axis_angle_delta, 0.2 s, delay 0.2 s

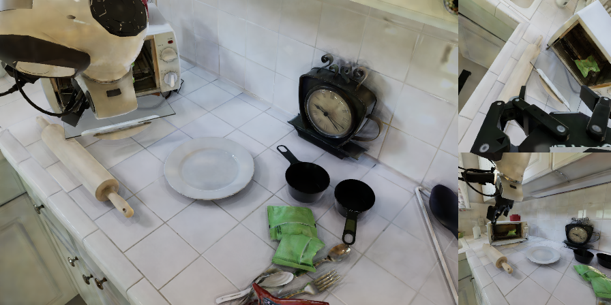R 459 42 237, 16 68 -72, 88 24 42, 87. Camera 124 -555 659, 59 45 -67, 60 -80 0

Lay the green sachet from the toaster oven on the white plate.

position: 4.9 4.9 -2.4; rotation: 0.37 0.26 -0.89 21.8
